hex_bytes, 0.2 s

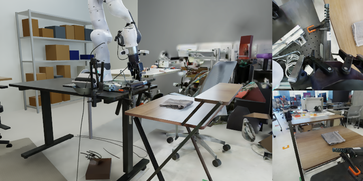R 3 150 1452, 16 98 13, 62 0 -79, 89. Camera 320, 0 17 99, 100 0 0

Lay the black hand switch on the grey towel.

7DE80F8E380082281C000
